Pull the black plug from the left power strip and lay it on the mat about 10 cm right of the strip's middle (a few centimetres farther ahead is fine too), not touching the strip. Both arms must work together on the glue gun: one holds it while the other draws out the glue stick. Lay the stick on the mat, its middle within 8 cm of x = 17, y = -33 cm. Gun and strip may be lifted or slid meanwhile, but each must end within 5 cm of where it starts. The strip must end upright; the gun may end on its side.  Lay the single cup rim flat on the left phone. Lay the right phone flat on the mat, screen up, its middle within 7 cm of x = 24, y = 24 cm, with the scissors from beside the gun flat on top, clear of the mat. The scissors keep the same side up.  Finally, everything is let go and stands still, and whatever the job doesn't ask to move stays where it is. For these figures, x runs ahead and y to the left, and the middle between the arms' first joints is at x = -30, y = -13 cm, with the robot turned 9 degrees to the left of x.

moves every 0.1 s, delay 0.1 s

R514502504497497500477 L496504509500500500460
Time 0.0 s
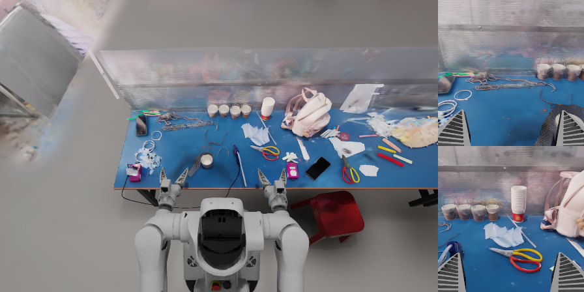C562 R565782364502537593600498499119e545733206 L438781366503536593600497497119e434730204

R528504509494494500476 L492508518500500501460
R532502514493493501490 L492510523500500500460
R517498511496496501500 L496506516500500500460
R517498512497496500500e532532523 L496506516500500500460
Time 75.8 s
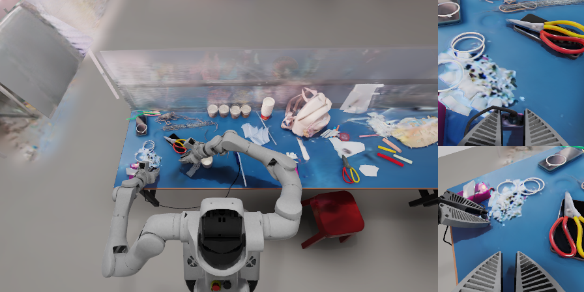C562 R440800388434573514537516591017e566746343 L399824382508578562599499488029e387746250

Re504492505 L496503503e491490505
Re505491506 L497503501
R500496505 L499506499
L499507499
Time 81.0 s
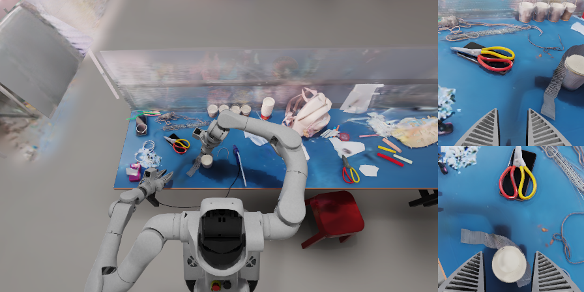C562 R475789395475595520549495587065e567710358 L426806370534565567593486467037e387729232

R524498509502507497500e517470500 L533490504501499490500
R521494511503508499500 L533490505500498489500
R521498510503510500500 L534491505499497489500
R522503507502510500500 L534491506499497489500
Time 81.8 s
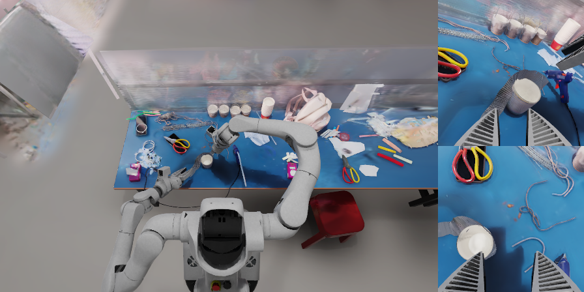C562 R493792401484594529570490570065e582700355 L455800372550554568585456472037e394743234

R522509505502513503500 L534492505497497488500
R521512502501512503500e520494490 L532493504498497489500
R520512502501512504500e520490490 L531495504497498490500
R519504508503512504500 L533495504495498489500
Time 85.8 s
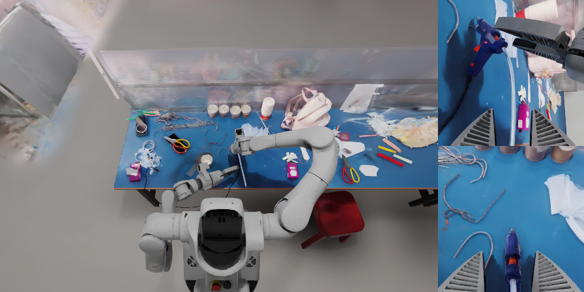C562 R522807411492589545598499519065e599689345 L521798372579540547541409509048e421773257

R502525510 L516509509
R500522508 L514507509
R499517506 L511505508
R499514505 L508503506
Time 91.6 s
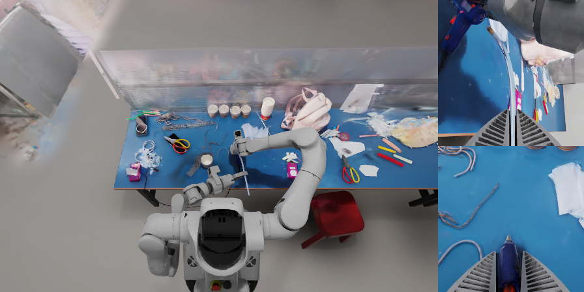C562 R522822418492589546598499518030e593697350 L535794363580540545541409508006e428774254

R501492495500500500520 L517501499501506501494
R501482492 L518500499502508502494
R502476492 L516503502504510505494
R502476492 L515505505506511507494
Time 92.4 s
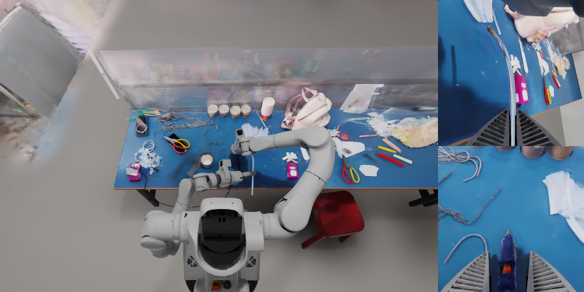C562 R524810413490589544598500522049e598688345 L548798365583549528554418483006e428777282

R521477527500490499500 L507509515509512511494
R521478530500489499500 L508508514509511511494
R518484523500493499500 L506504509506508507494e491486541
R517484523499493499500 L505505510506508508494e489483544
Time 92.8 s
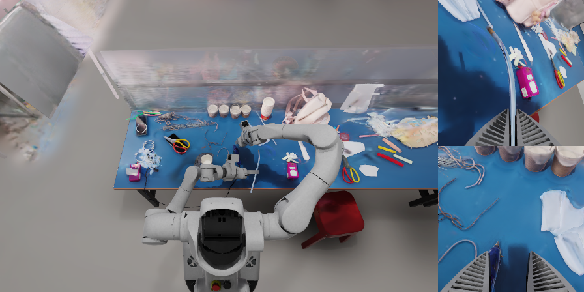C562 R531803422485590541594500534049e601683343 L553801368579557521561428466006e425773301

R519483526499490499500 L504509514507509510494
R518485523500492498500e500499500 L504505514506507507494
R518486521500492498500e499501501 L505506511506508508494
R518485523498490499500 L507511509507509510494e502476543
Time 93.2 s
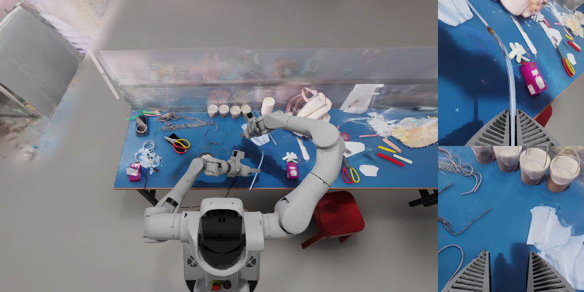C562 R536797429482590538589499545049e600681342 L555804371576563518563436456006e424768314

R516488519499493499500 L505508511507507508494e497475539
R507493510 L501509519507506509494
R501498503 L505515516507508512494
R501498502 L508518514508510515494
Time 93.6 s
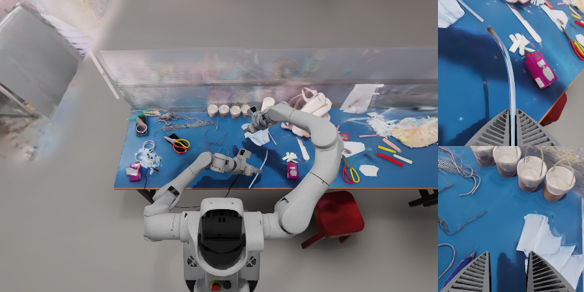C562 R540794434479591536586499551049e599681343 L558810373569571515565449444006e427760328

R501498502 L508519514509510515494e524465541
R500499502 L508519514509509515494e525462539
R500499502 L505515521508506513494
L504508517506504509494
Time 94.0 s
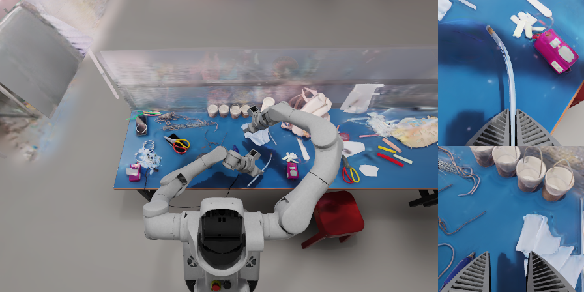C562 R541794435480591536586499551049e599681343 L561820377553584515565471430006e438748342

L503508509504504507494
L503510507504504507494e516476516
L503510506504504507494e516474516
L503503511503502505494
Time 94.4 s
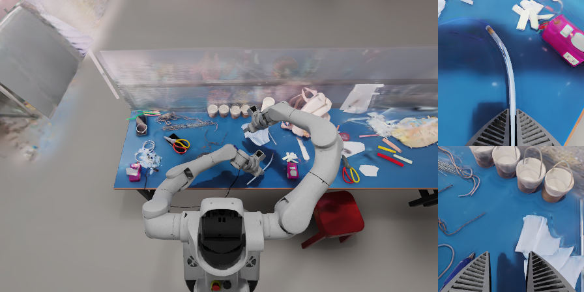C562 R541794435480591536586499552049e599681343 L562825378546588516564480426006e445742347

L503500506501502502494
L502502502
L498505503501501501494
L498505502e502491505
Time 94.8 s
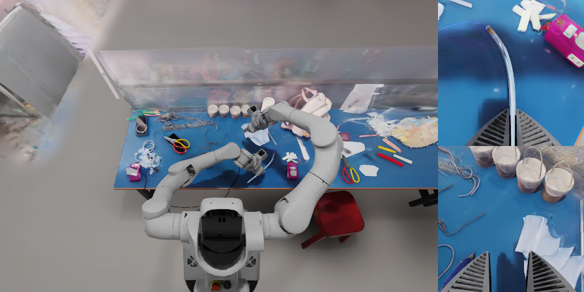C562 R540794435480591536586499552049e599681343 L563826380544589516563483424006e448737349

L499505502e501490505
L499503506
L499503504
L498502503
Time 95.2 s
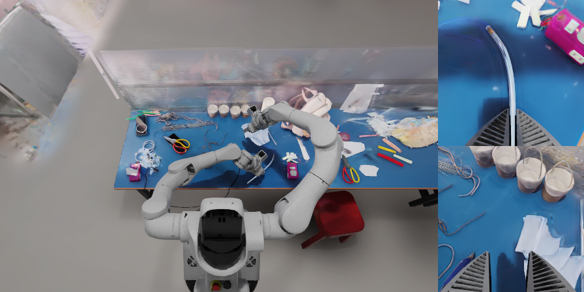C562 R540794435480591536586499552049e599681343 L563828379543589516562483424006e449735350

L498501503
L498501503
L498501503
L498501503
L499500502
hold
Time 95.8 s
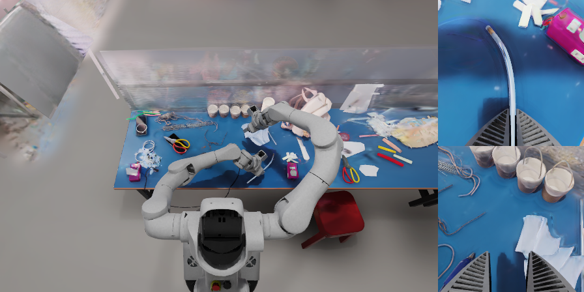C562 R540794435480591536586499552049e599681343 L563828380543589517563484424006e449735350

hold
L500500501500500501520
L500500501500500501520
L501499499500500500517
L500500498
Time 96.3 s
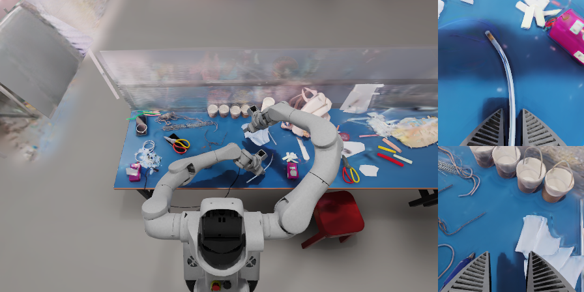C562 R540794435480591536586499552049e599681343 L563828381543589517563484424023e449735350

L500500498
L500501498
hold
L500493498
L499485499
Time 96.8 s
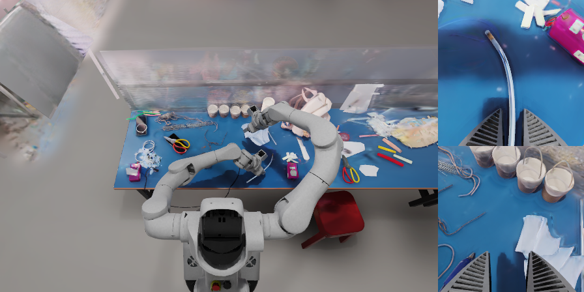C562 R540794435480591536586499552049e599681343 L563828380543589517563484424025e449735350

L493475498
L488470497
L485469497e481484509
L483469497e480478511
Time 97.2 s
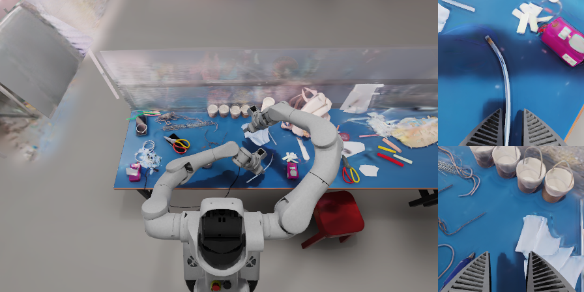C562 R540794435480591536586499552049e599681343 L560819377543589516563483424025e445733351

L482466502
L482466501
L490479502e487479507
L496491506e495486505
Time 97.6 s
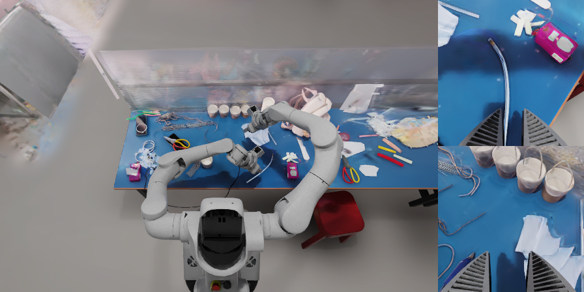C562 R540794435480591536586499552049e599681343 L554807375543589516563484424025e438726354

L500496504
L501498501
hold
hold
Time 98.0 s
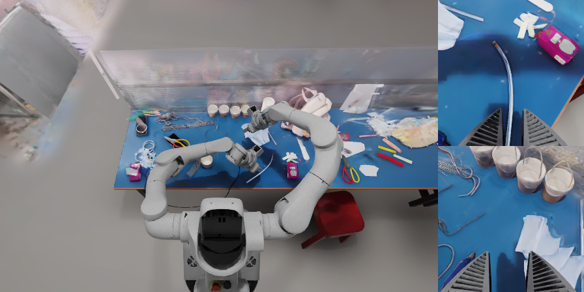C562 R540794435480591536586499552049e599681343 L553806376543589517563484424025e437724355

hold
hold
hold
hold
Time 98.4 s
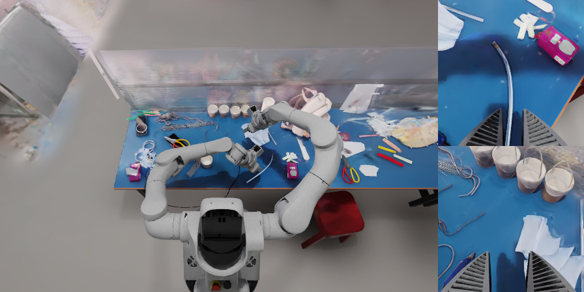C562 R540794435480591536586499552049e599681343 L553806376543589517563484424025e437723355

hold
hold
hold
hold
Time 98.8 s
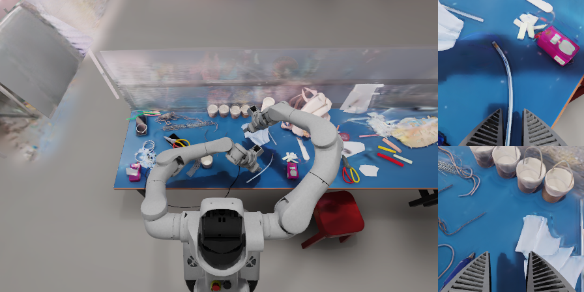C562 R540794435480591536586499552049e599681343 L553806376543589517563484424025e437723355

hold
hold
hold
hold
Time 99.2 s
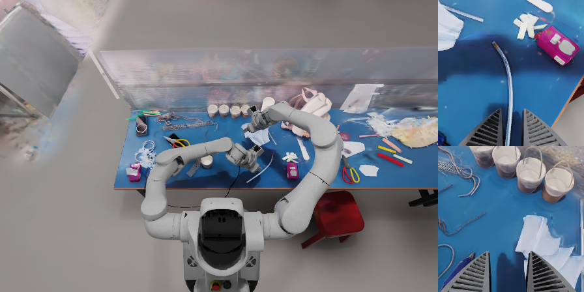C562 R540794435480591536586499552049e599681343 L553806376543589517563484424025e437723355

done
